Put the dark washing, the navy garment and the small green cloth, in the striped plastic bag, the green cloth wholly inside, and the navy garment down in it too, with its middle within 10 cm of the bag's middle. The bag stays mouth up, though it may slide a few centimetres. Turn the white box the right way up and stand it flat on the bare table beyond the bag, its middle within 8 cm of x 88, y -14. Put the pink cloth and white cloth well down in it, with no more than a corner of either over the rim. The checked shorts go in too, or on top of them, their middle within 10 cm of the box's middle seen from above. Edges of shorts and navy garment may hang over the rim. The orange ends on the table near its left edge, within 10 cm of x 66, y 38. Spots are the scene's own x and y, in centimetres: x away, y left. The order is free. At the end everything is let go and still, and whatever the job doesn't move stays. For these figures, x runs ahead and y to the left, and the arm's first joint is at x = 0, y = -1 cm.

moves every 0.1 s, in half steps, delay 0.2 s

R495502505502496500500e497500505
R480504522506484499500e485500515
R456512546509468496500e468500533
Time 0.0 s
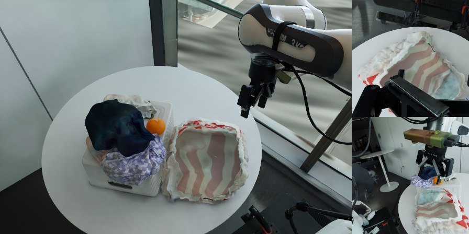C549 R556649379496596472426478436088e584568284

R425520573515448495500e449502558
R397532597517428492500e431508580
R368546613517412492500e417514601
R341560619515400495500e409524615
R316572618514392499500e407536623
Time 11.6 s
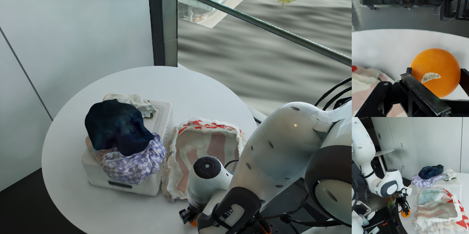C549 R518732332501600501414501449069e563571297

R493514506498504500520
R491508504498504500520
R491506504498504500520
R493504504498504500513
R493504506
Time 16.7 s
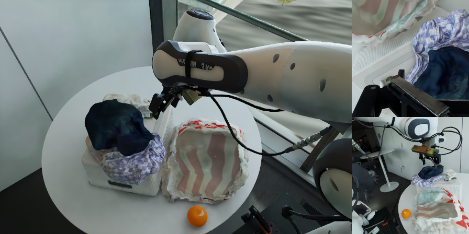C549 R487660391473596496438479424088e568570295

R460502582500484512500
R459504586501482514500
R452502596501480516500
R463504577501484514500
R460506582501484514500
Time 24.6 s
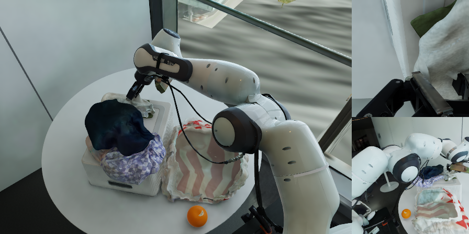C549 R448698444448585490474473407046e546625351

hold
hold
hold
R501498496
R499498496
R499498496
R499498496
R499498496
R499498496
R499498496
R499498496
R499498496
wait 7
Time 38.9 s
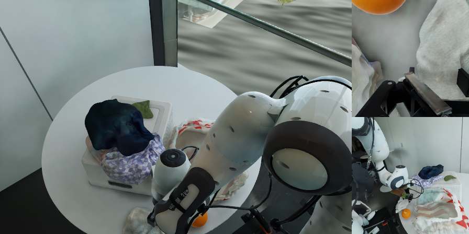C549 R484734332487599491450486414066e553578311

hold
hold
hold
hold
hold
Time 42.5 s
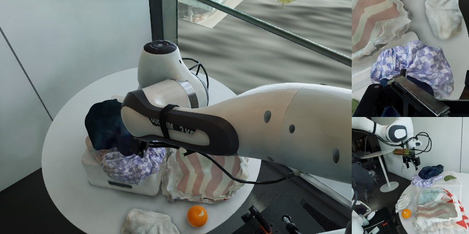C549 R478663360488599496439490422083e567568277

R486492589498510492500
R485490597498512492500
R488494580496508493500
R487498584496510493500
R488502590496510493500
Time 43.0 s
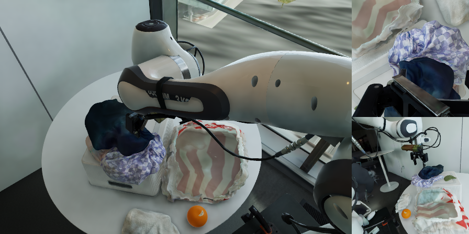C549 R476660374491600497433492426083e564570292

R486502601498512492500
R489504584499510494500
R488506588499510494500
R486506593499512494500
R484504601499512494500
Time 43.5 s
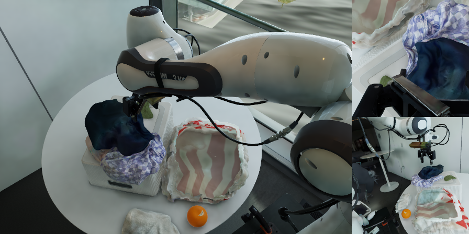C549 R473659389493600498428493431083e562574307

R486504582499510494500
R485506587499510494500
R486506593501512494500
R485504603501512494500
R489506586501510494500
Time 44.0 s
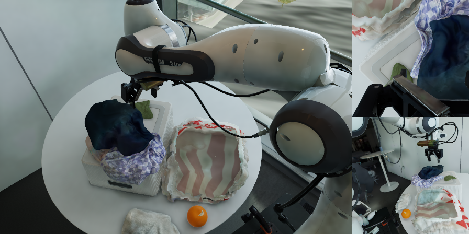C549 R470659403495600499424495436083e559580319

R488514588499510496500
R487520595501512494500
R485524605501514494500
R489522586501510496500
R490546569499508496500
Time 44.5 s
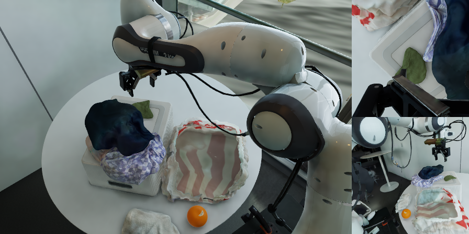C549 R468660419497600500419498441083e553591331

R495562556499508496500
R501570547499506494500
R502566540501506494500
R505546534501504496500
R506538527
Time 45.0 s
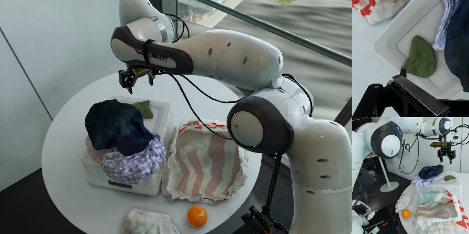C549 R465670427498600499417498444083e548600338

R507532523
R508530521
R508530519
R510532516
R511532516
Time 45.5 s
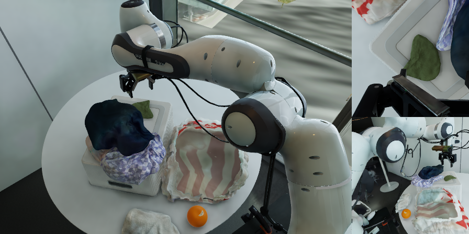C549 R465674428498600498417498445083e547604340

R513532514
R513532514503502495500
R513526512503502495500
R513520512
R513514514
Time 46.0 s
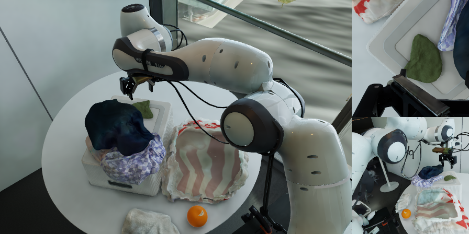C549 R464678428498600498417498445083e546605340

R513512514
R513510514
R513510514
R511510512
R507508507
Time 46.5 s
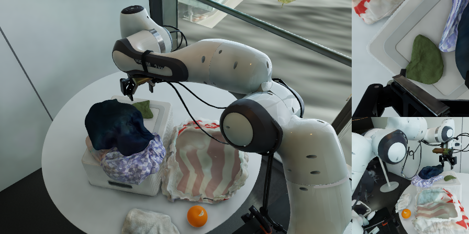C549 R465679429499600498416498445083e546605341

R505506503
hold
hold
hold
hold
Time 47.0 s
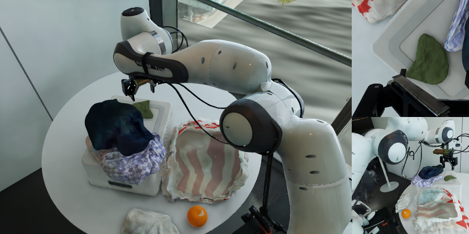C549 R466681430500600500416500446083e546606341

R497520496500496500500
R493544493500494500500
R490568492500492500500
R490578492500490500500
R493564495500492500500
R495556497500492500500
R498544498500494500500
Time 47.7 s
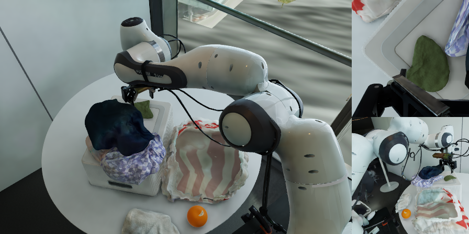C549 R464689429500600500417500444083e546607341

R500538500
R500534500
R500530500
R498526500
R498524502
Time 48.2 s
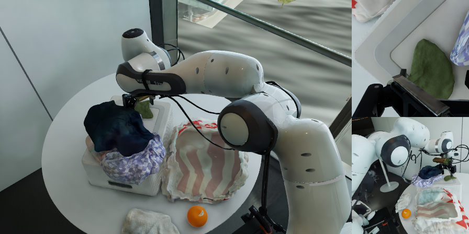C549 R464698428500600500418500443083e546609343

R500524502
R500526500
R498522500
R498516500500496500460
R498512500500496500460
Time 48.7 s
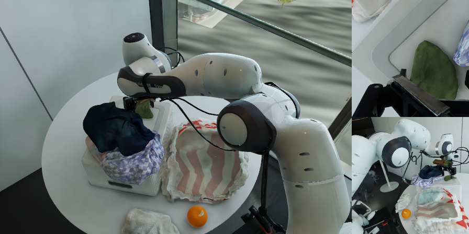C549 R464701429500600500418500443083e546609343

R498510498498496500460
R500510498498496498460
R500508498498496498460
R502512498498496498460
R503516495498496498460
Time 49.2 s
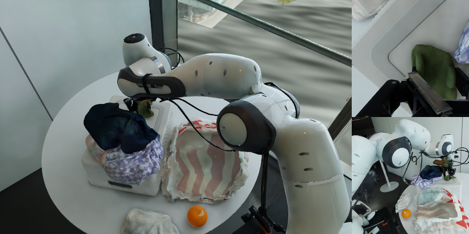C549 R463701429499600501418500443053e546610343

R503516495498496498460
R503516493498496498460
R503518493
R503518493
R503520493
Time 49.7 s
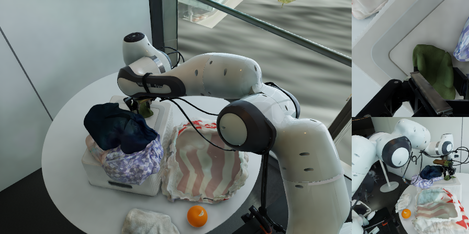C549 R463700429499600501418500443049e546609343

R503522493
R503524493
R504526491495496497490
R504526491495496497460
R504528491495496497460
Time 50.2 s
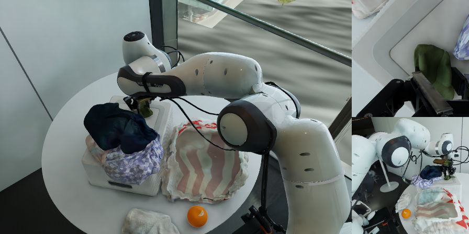C549 R463699430499600502418500443045e546609343

R504528491495496497460
R504528491495496497490
R504528491495496497490
R504528491495496497490
R504528491495496497490
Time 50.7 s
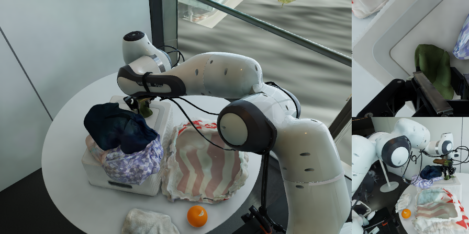C549 R463699430499600502418500442044e546609343

R504528491495496497490
R504528491495496497490
R504500491
R504472491498498498490
R504428491
R505394487498500498461
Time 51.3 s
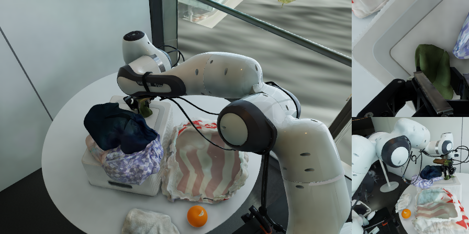C549 R463698430499600502418500442041e546608343

R503360487498500500468
R499334484498500502475
R504326479496502503481
R509328476496504503490
R537356462492512502500
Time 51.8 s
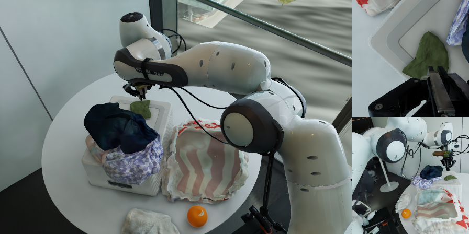C549 R464680431499600505417502444006e547603339

R561382449490520500500
R582432440490526500500
R593474436489528498500
R602504430489528498500
R576512441492522500500
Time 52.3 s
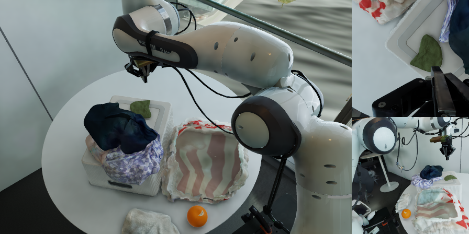C549 R471657427499600504412501452000e551594333

R573518440496522499500
R575520438496522501500
R580524434498526500500
R566514443498520502500
R570516443500520502500
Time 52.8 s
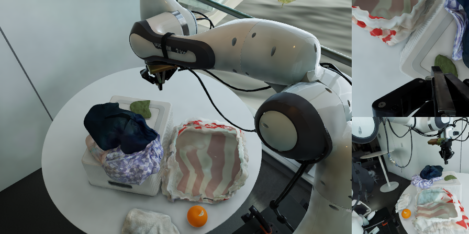C549 R486662419501600500406501466000e559583324

R571518440500522502500
R579522437498526502500
R560514447498520502500
R562514446501520504500
R564516446501522504500
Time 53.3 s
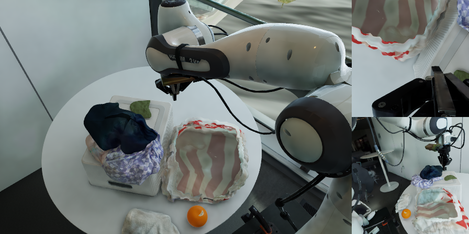C549 R498667413502600500403502477000e564577316

R572522442501526504500
R557512451501520504500
R559512451501520504500
R561514449501522504500
R568520445501526504500
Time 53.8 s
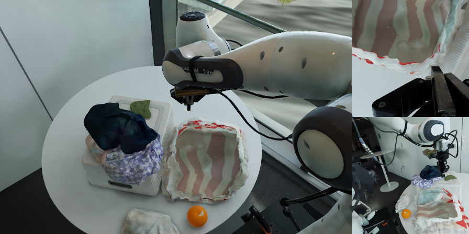C549 R510672407502600499401502489000e567573307

R552512455501520504500
R552518455503520504500
R550526455503520504500
R556536454503522504500
R554550456501522504500
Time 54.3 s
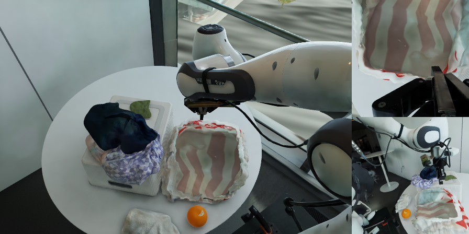C549 R523679400502600499400502502000e570570299

R547560462501520504500
R536562468501518504500
R523570475501514504500
R513576483501512504500
R504572489501508504500
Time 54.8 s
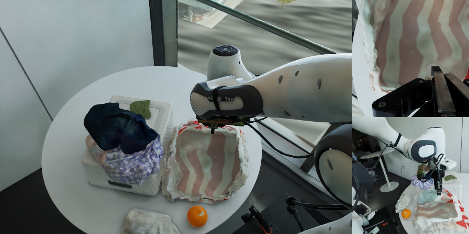C549 R532690394502600499401502512000e571569296

R498580498501506504500
R497586505
R495580507
R496584509500504500500
R494588511
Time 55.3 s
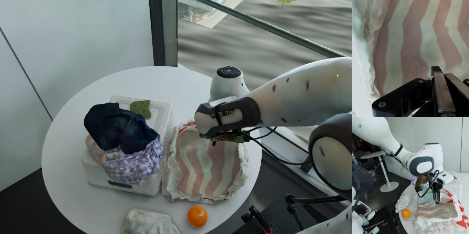C549 R534705391500600500401500517000e571571301

R492580512
R492582512498504502500
R490578512
R490572512
R488562513
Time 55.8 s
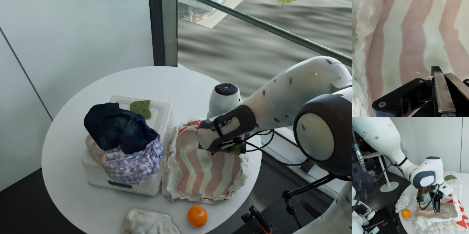C549 R535720390500600500402500518000e570575313

R486550513
R487540515
R485530517
R488524519
R488520519502502498500
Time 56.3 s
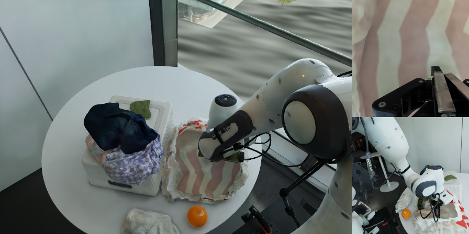C549 R535731390499600499402500519000e570579321

R488520519
R487520517
R487520517
R489514517500502500540
R489508517500502500540
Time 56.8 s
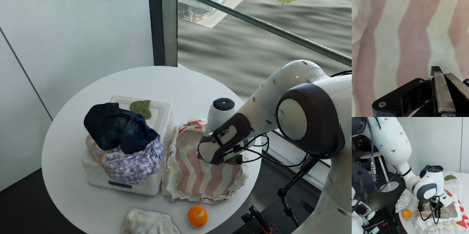C549 R535735390500600500402500520000e569581324

R490504519500500500540
R489500517502500500540
R489500517502500500540
R491500516502500500538
R491500514500500500529
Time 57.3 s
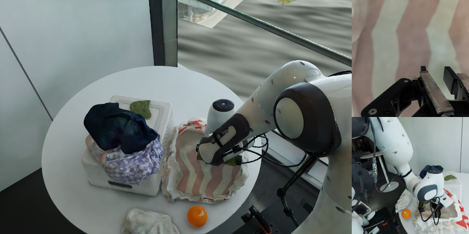C549 R535737390500600499402500520035e569582326

R494502509500500500520
R497502505500500500511
hold
hold
R502498498
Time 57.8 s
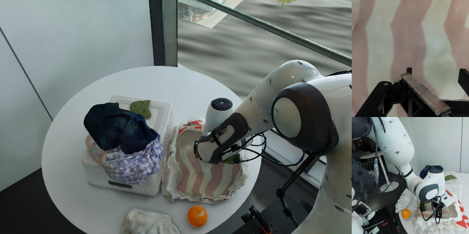C549 R533737392500600500402500520069e568583327

R502498498
R502498498
R502498498
R502498498
R502498498
R502498498
R502498498
R502498498
R502498498
R502498498
R502498498
R502498498
R502498498
R502498498
R502498498
R502498498
R502498498
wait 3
R502468500
R500440500
R500396500
R497362496498498502500
R496340493
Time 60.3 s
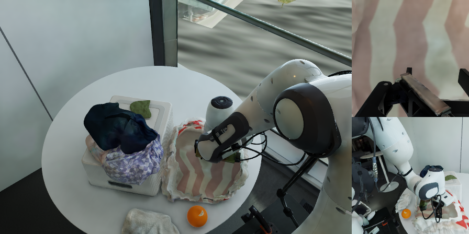C549 R534733393501600500402501520068e568581323

R500332492498494502500
R494332491500492502500
R486338493499490504500
R461348500499486504500
R438356509499482506500
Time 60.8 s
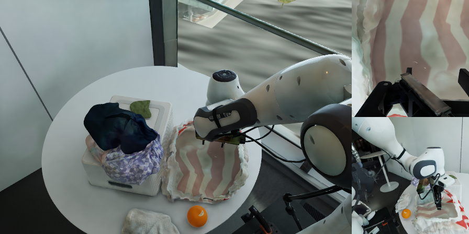C549 R534705393502600500402502519068e570572304

R410374517497476507508
R386388522497472507508
R367404528495468507510
R355416532495466507500
R362436535493468507507
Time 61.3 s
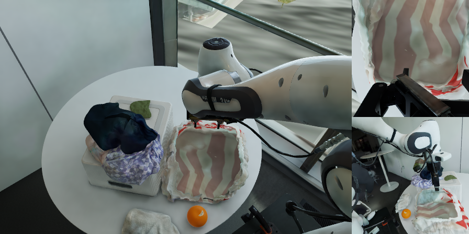C549 R521677393503600502400503507077e570569291

R375454538493472506500
R386468542493474506500
R416486540493478504500
R414490540493478504500
R408490539493476504500
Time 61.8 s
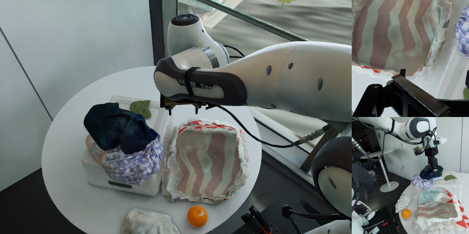C549 R503665394502600503400502494084e567570295

R394486538495474505500
R409490533495478505500
R405496534495478505500
R403500536495476503500
R392500539495474503500
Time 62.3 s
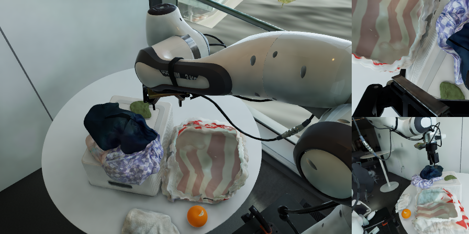C549 R490661397502600502401502483084e564572304

R407504536493478506500
R403510536493478506500
R400512539493476506500
R390512539493474506500
R405514534493478506500
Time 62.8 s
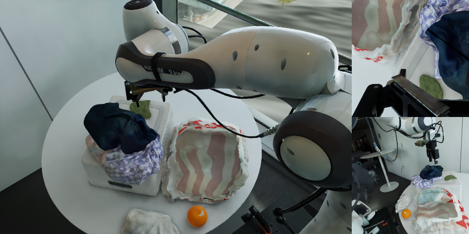C549 R476659400502600503404503472084e559577312

R403518534493478506500
R407522536493478506500
R409522535493478506500
R415522532493480506500
R429522531493482506500
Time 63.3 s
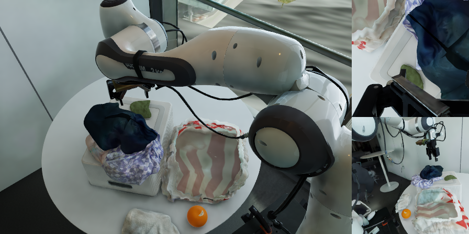C549 R460659402503600503408504461084e551585322

R443528528493486506500
R456534525493488506500
R464536524493490506500
R470538521493492506500
R471536520495492505500
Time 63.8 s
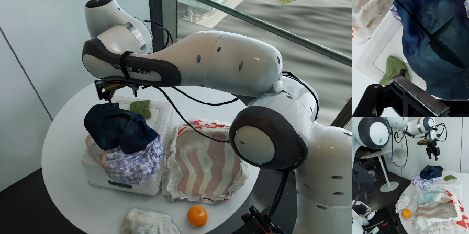C549 R453660404502600502411503455084e545591326

R473534518495492505500
R473534518495492505500
R475530517495492505500
R479526517497492505500
R481524516497494505500
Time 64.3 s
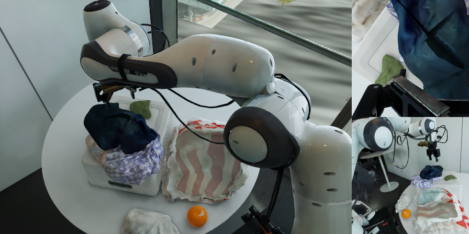C549 R451663405502600501411503454084e543593328

R483520516497494505500
R485520515495494505500
R485520515495494505500
R487520515495496505500
R488514511
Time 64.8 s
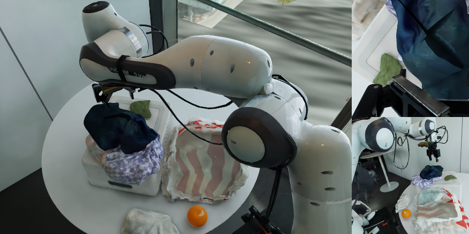C549 R450664405502600502412503453084e542595329

R491506504
R494498499
R497494495
R501494494
R505496493
